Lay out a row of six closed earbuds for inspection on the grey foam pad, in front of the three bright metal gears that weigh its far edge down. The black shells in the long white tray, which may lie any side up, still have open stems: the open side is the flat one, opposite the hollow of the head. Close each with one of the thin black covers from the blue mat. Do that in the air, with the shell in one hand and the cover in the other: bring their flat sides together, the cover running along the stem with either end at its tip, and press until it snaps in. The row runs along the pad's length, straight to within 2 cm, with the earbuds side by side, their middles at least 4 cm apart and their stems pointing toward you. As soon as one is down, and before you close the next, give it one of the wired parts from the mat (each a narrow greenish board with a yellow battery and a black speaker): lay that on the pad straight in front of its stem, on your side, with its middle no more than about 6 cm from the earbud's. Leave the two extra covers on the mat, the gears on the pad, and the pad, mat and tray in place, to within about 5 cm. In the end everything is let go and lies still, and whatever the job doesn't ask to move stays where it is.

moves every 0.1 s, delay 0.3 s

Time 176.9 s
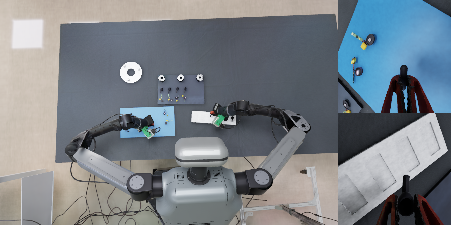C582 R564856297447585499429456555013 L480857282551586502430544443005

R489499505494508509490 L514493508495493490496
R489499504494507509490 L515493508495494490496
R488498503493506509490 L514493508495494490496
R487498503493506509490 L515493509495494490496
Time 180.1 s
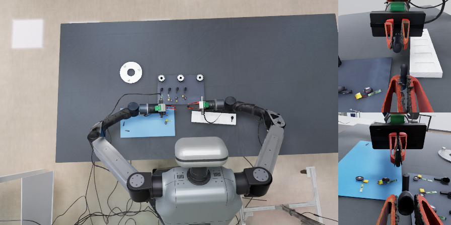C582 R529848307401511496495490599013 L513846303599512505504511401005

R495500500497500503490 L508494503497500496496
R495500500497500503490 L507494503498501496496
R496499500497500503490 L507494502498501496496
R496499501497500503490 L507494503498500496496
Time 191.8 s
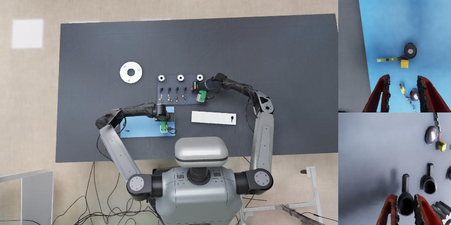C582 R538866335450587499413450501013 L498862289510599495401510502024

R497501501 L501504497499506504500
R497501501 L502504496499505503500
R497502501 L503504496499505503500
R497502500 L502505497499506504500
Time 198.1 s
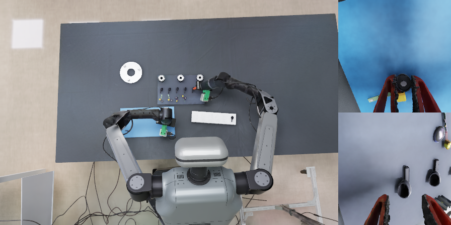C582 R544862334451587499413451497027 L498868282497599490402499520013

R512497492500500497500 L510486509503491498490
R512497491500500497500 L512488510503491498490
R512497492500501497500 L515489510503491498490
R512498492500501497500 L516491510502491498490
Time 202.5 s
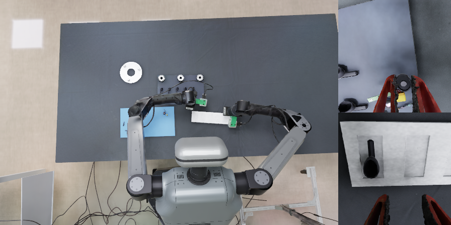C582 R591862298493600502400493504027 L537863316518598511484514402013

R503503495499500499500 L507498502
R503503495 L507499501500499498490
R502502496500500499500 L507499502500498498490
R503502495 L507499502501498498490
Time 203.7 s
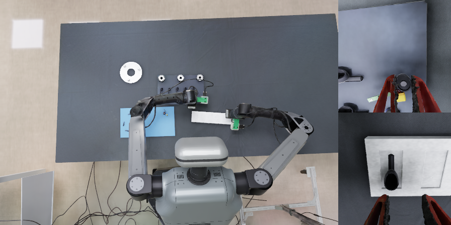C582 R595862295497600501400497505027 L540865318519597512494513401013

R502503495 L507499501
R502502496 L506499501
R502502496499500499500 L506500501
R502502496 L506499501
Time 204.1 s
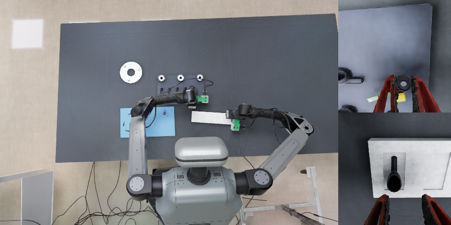C582 R596862294498600502400498505027 L540865318519597512497513401013

R502503496 L506499501
R502503495 L506500501
R503503495500500499500 L505501501
R503502496 L506501501
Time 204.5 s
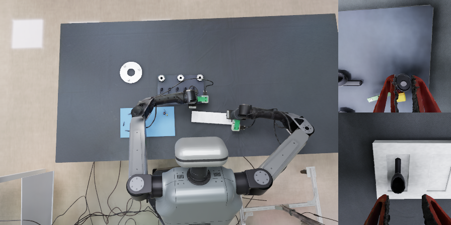C582 R597862293499600501400499505027 L540866318519597512498513401013

R502502496 L506499501
R501502497 L506498501
R500503497 L505497501
R500503498 L505497501
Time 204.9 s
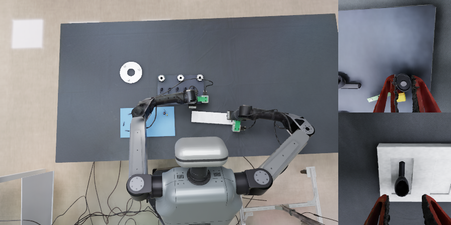C582 R598862293499600502400499505028 L541867319519597512498513401013

R500502498 L504497501
L505497501
L504498501
L503498501
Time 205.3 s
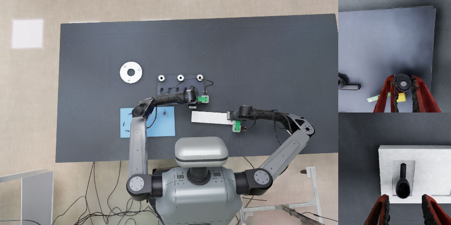C582 R598863292499600502400499505027 L541867319520597512498513401013

L501498501
hold
hold
L500499501501499500514
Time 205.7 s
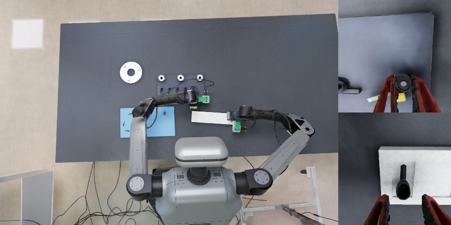C582 R598863292499600502400499505028 L542867318520597512497513401013

L500499501501499500510
L499500500500500500506
hold
L499498500
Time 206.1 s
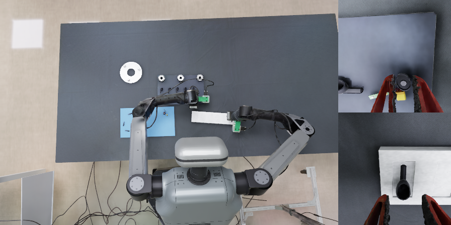C582 R598863292499600502400499505027 L542867319520597513498514401022

L499497500
L499493500
L499490499
L498488500
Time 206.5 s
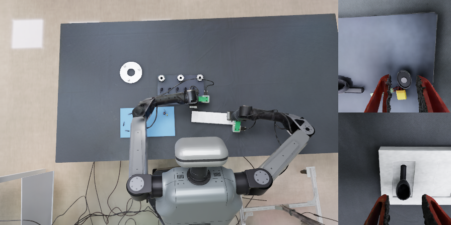C582 R598863292499600502400499505028 L542866319520597513498514401022

L496488500
L496488500
L497488500
L497488500
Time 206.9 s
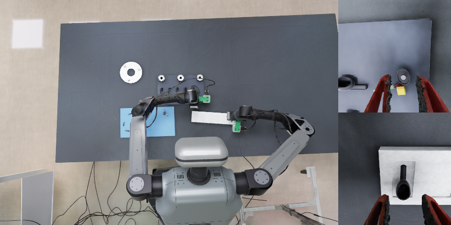C582 R598863292499600502400499505027 L543862319521597513497514401022

L496488500
L496488500
L496488501
L497488500
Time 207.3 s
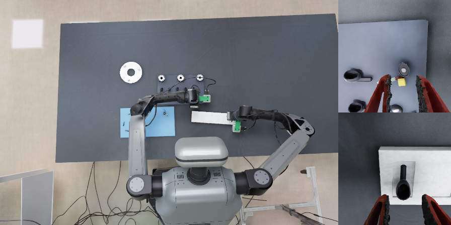C582 R598863292499600502400499505028 L542857318521597513497514401022

L496488500
L496488500
L496488500
L497493500
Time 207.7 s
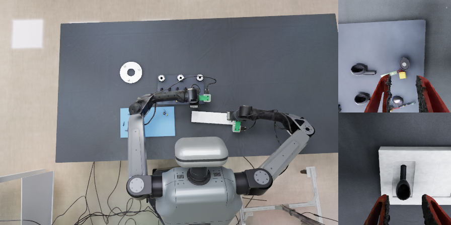C582 R598863292499600502400499505028 L542853318521597513497514401022

L498497501
L498500500
L498500500
L498500500
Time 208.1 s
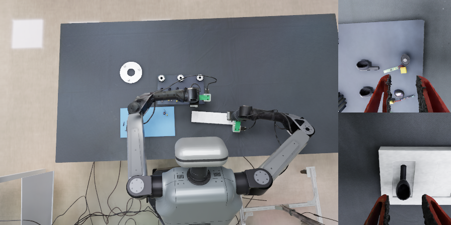C582 R598863292499600502400499505028 L541850318521597513497514401022

L498501500
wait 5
L495501500
L480505503499498501500
L458511506498495502500
L436516507497493503500
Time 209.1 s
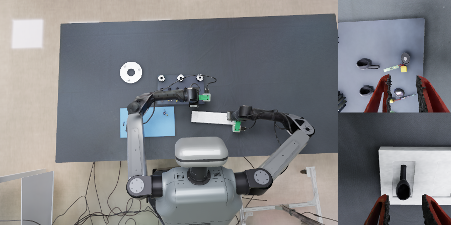C582 R598863292499600502400499505028 L541850318521597513497514401022

L418521504496492504500
L405523500496490505500
L396523493495488506500
L391521484494488506500
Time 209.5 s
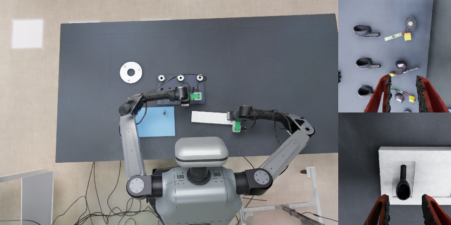C582 R598863292499600502400499505028 L521854320517598512503512401022

L391518476494488506500
L395514470495488506500
L405510465495489505500
L417507463495491505500
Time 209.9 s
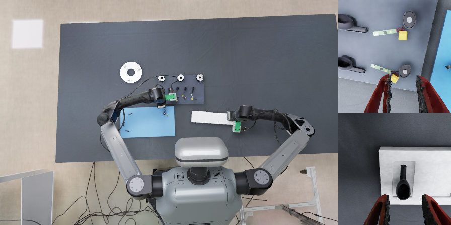C582 R598863292499600502400499505028 L482861314509599507516506401022

L431505465496492504500
L450503471497494503500
L469501480498496502500
L486501491
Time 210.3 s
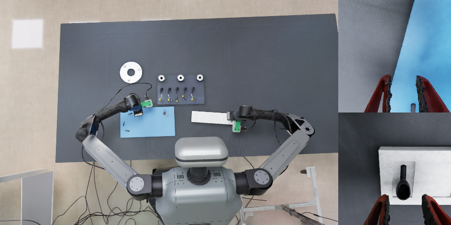C582 R598863292499600502400499505028 L448864300501600502528501404022

L497501497
L501502498
L502502499
L502502499
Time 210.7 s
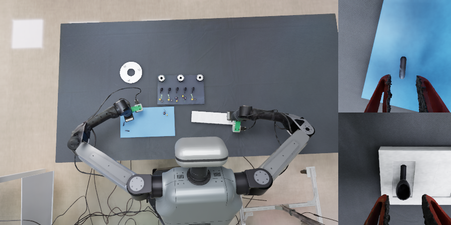C582 R598863292499600502400499505028 L442864296499600501531501405022

L502501499
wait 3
R500502500 L500502501
R500503500500501500500 L500503502
R500504499 L500504502
R500504500 L500504502
R501504500 L499504502500501500500
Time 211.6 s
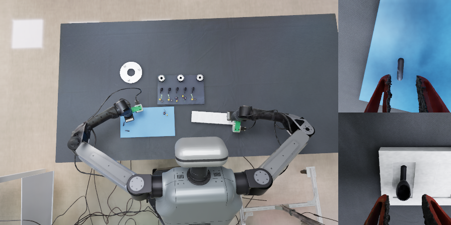C582 R598863292500600501400500506028 L443864295500600500531500405022

R501504501500501500500 L499504503
R500502501 L499503503
R500502501 L499503502
R500503501500501500500 L499503502
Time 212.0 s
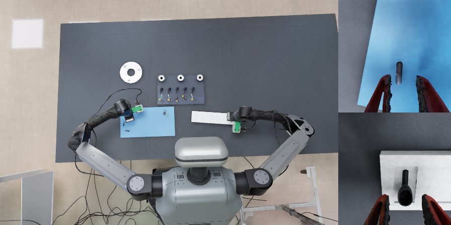C582 R599865291500600501400500506028 L443866296501600500530500404022

R500503501 L499503502
R499503501 L499503502500501501500
R499503502 L499503502
R499503501 L500503502
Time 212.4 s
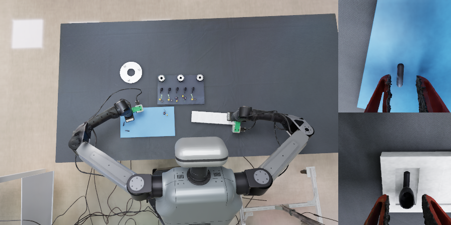C582 R599865291500600501400500507028 L443867296501600500530500404022

R499503501 L499503502
R499504501 L499504502
R500503501 L499503502
R500503501 L499503502
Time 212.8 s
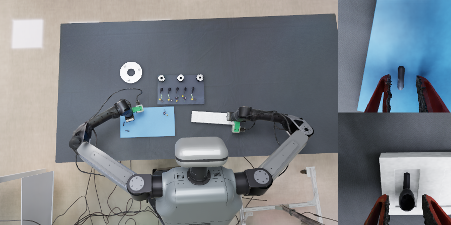C582 R599866291500600501400500507028 L443867296500600500529500404022

R500503502 L499503502
R499503501 L499503502
R499501501 L499502502
L500501502
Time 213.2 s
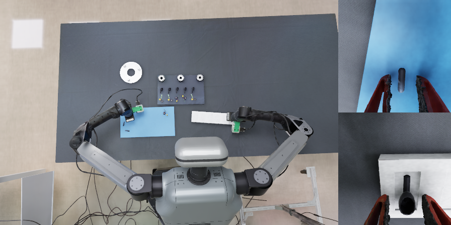C582 R599867291500600501400500508028 L443868296500600500529500404022

L500501502
L499501502
L499501502
hold
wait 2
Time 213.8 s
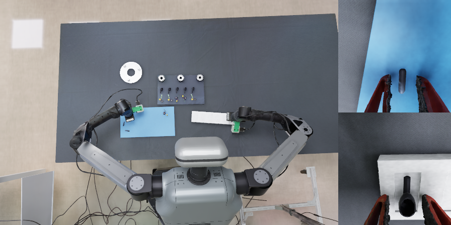C582 R599867291500600501400500507028 L443869296500600500529500404022

R500500501500501500495 L500501500500500500495
R500500500500501500495 L500501500500500500495
R500500500500500500490 L500501499500500500490
R500500500500500500490 L500501499500500500491
R500500500500500500491 L500501499500500500493
R500500500500500500493 L500501499500500500495
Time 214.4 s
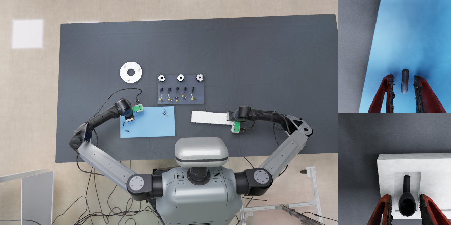C582 R599868292500600501400500508018 L443869297500600500529500404012

R500500500500500500494 L500501498500500500495
R500500500500500500495 L500500498500500500495
R500500500500500500495
R500500500500500500505
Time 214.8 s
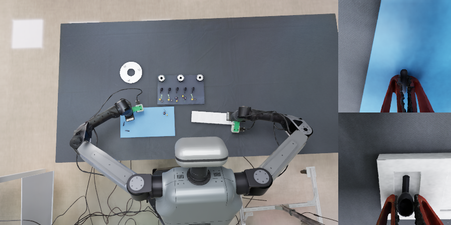C582 R599868292500600501400500508013 L443869297500600500529500404005

L500501499499500500505
hold
hold
hold
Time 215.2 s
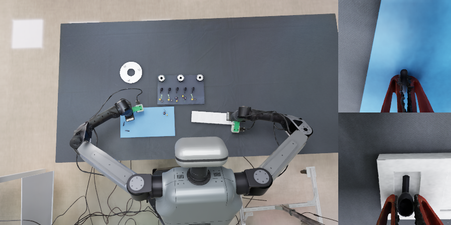C582 R599868292500600501400500508013 L443869297500600501528501404005

R499495500500500500490 L500495499500500500490
R499489500 L501489500
R496486501500502502490 L504485501500500498496
R494486502500503503490 L507482503501500495496
R492488503500505506490 L508481507502501493496
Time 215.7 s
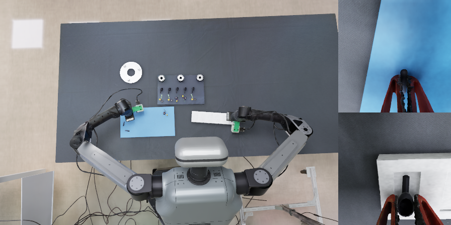C582 R598866292499600501400499509013 L444868296501600499528499404005

R490490503500507508490 L508482507502501493496
R490492503500508508490 L510484507502501492496
R489493503499507508490 L512486507502501492496
R489494503499507508490 L511487507502501492496
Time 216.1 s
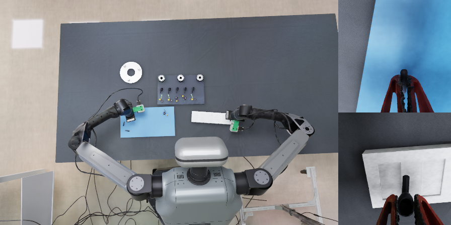C582 R594862293492600500402492515013 L447865296508600499527497404005

R490494504499508507490 L512488507502501492496
R490496504498508507490 L511488507502500492496
R489497505498508508490 L512489507502501492496
R489497505498508508490 L512489507502501492496
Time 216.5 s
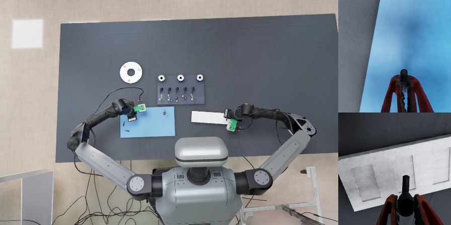C582 R587860293479598499406479526013 L454862296522598499524494403005

R490497504498508508490 L512490507502500492496
R490498505498508507490 L511490507502500492496
R490499504497508507490 L511491507502500492496
R489498503497507508490 L511491506502500492496
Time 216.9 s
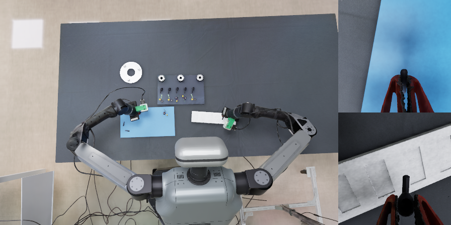C582 R582858294468595499411470536013 L459860297532595500522493403005

R489498503497507508490 L511491505502501492496
R489499503496507508490 L511492505501501492496
R489500503495507507490 L511493505501500492496
R489500503495507507490 L512493505502500492496
